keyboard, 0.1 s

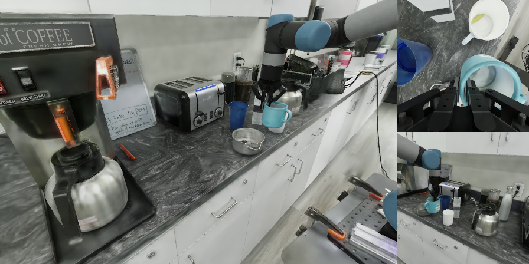R 257 279 700, -1 100 0, 88 1 -48, 9. Camera 425, -1 49 87, 100 2 0

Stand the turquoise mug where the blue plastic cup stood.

> f3 x9
